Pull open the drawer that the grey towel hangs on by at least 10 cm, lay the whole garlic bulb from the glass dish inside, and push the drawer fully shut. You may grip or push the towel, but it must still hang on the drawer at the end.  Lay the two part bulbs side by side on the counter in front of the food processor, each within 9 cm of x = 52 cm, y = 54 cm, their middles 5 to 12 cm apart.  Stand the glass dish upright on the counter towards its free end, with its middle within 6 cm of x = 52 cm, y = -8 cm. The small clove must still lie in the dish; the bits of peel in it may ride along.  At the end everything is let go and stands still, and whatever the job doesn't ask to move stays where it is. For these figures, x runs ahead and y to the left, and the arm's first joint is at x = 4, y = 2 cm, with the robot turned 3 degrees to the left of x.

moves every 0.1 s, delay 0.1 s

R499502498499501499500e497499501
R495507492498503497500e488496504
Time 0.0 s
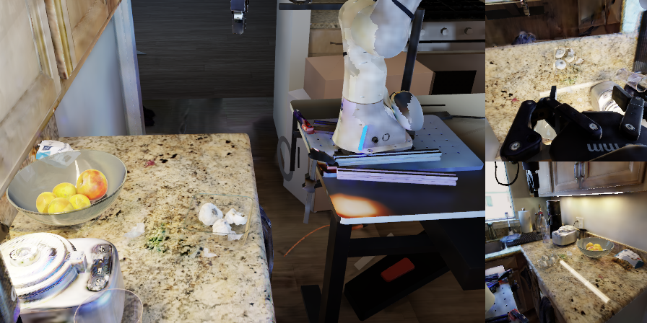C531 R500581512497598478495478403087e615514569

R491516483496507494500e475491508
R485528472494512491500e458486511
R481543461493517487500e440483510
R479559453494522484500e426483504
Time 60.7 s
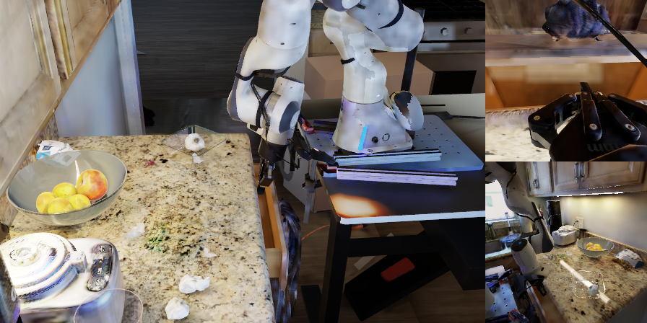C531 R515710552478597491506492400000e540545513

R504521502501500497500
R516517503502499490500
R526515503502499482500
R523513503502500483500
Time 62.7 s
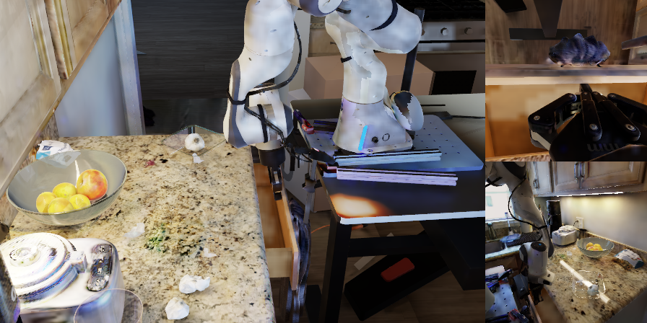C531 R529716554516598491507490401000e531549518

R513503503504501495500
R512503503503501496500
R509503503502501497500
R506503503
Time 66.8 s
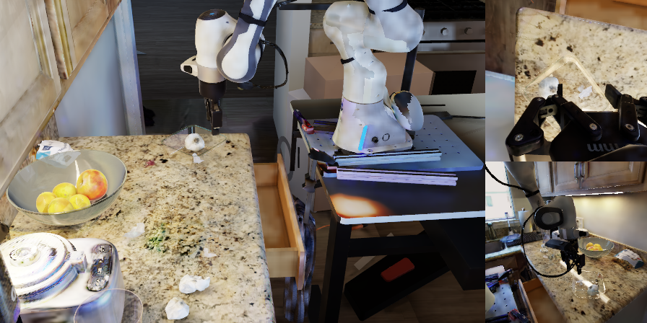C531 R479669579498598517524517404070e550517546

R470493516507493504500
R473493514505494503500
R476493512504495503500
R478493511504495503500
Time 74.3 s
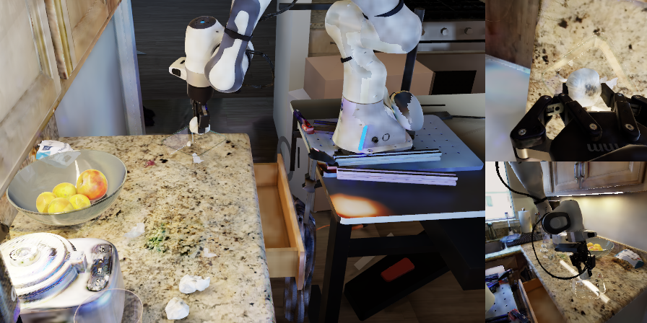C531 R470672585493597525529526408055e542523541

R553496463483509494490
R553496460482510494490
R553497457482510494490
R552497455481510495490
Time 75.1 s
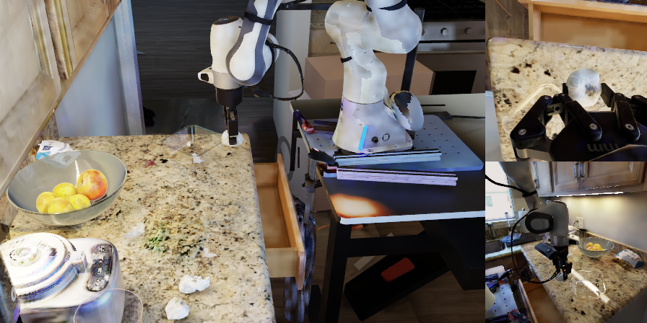C531 R497676569505600502512502401055e553515551

R548506468486505498490
R541506474488504499490
R538509479492502501490
R534511484495501503490
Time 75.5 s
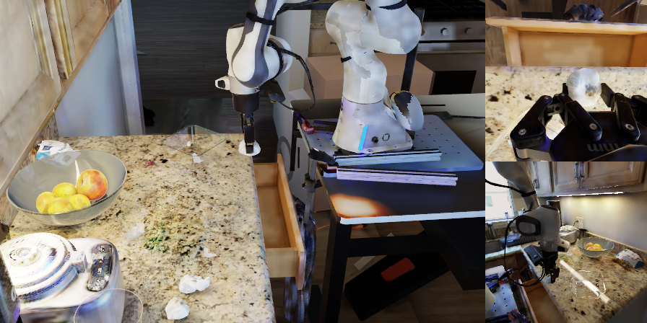C531 R508679562507600493507492401055e554514552

R531513489497501503490
R523511496
R518511500500499502490
R514509501501499503490
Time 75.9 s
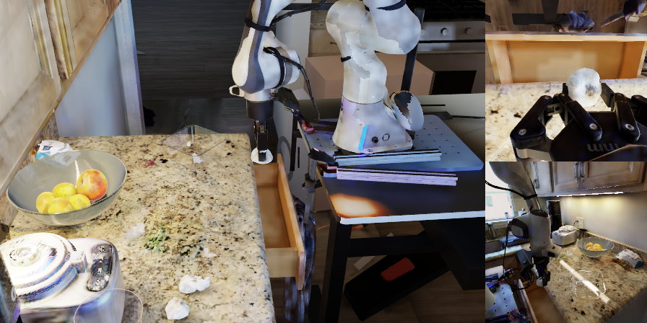C531 R517683558505599490505489401055e552516547

R512508500501500503490
R509508499
R507507499
R505506499501499503490
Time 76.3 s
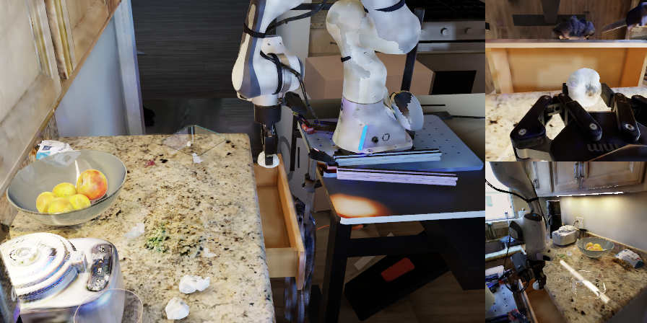C531 R521686557504599490505490401055e550518544

R505505499500499503490
R505505499
R505504499
R503502497
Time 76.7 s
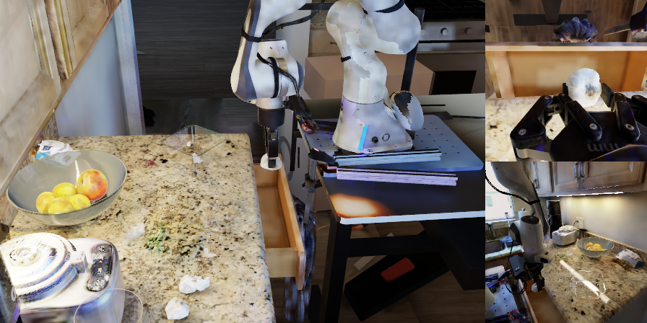C531 R523688558502600491506491401055e548520542

R501500496
R500499495
R499498495
R500498495
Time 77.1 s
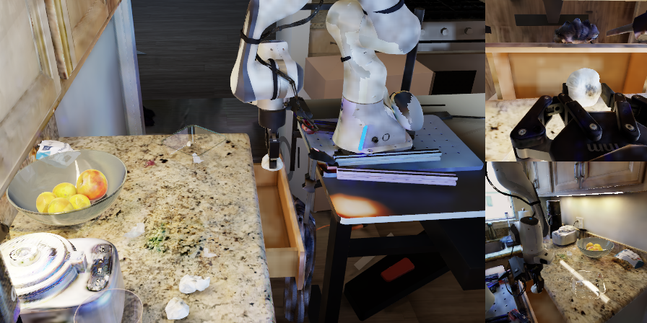C531 R523688558502600492506492401055e547520541

R500498495
R500498495
R500498495
R500498496
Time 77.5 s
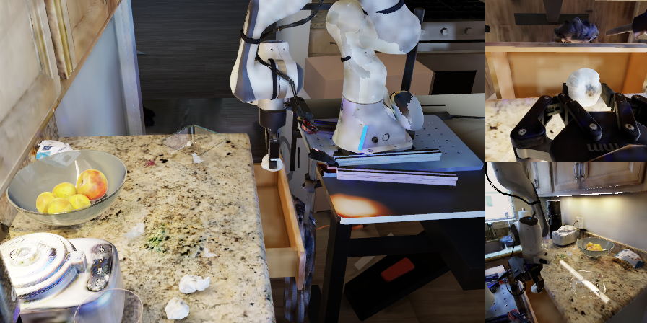C531 R523688558502600492506492401055e548520540

R499498498
R499498500
R499498500
R499498500
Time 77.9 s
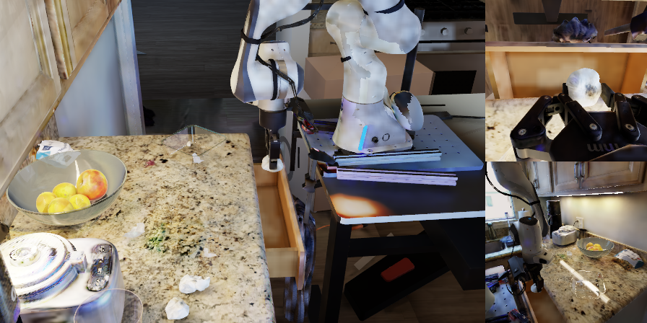C531 R523688557502600491507491401055e548520540

R500498499
R500498499
hold
hold
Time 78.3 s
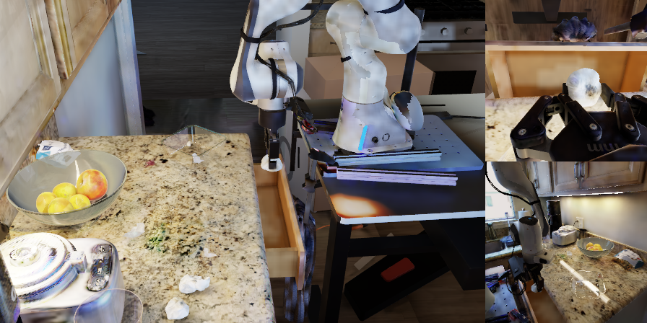C531 R523688557501600491506490401055e548520541

R502499501
R502500501
R502500501
hold
hold
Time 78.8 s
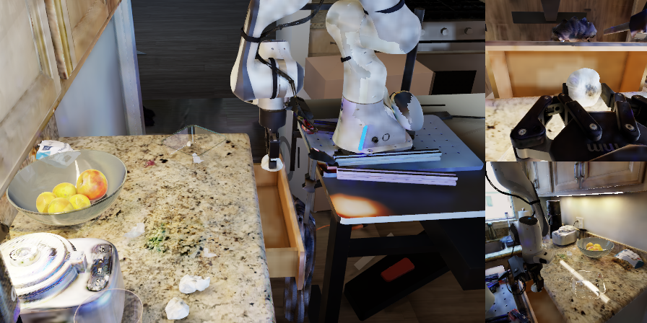C531 R523688557501600490506490401055e548520541

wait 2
R500515500501500501490
R500530501
R499536502
R497548505504500500490
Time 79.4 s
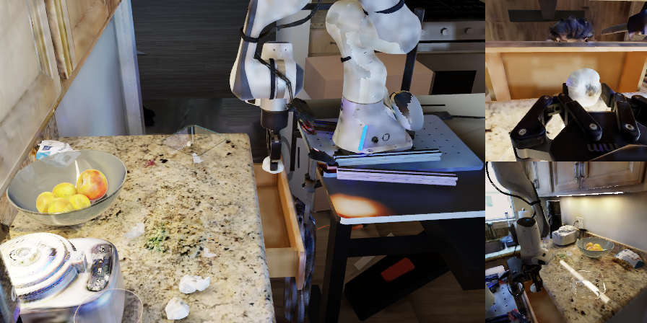C531 R524691555499599488506488401055e546523538

R496556508505500500490
R496553508505499500490
R497557510505499499490
R497559511505499499490
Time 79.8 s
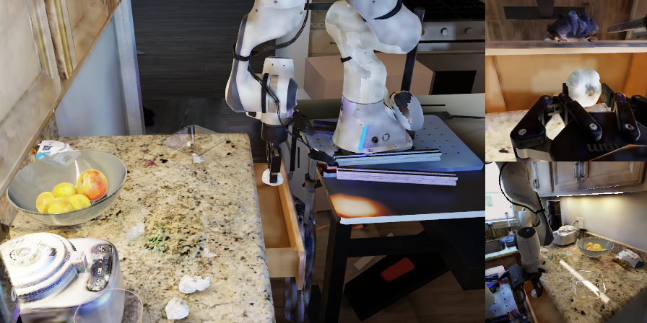C531 R524700555498599488505488401055e539532529

R498553511505499500490
R499556511505499500490e481566457
R501558510505499500490
R502554509504499499490
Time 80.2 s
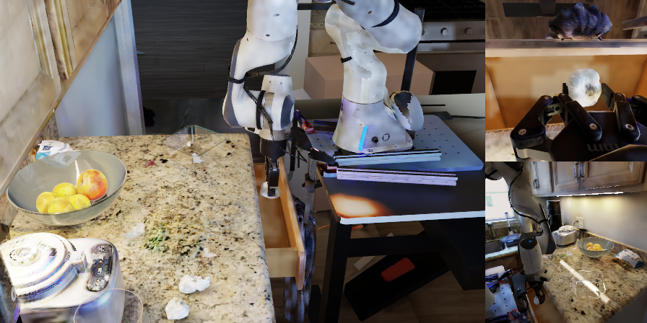C531 R522712555497599489505489401055e533544520

R503552510504499499490
R504548510504499499490
R505544508504500499490e494552477
R507540507503500499490e496547480
